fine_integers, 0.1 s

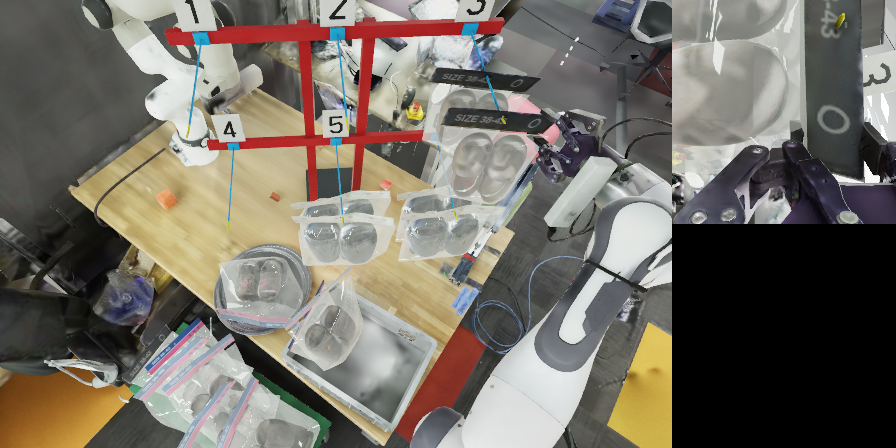R 649 -355 853, 95 27 -13, 19 -21 96, 45. Camera 190 140 1439, 49 -12 -86, -22 -98 1
64950,-35541,85288,13817,14056,15011,4499

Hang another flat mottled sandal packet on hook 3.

65776,-35599,85085,13779,14033,15022,460
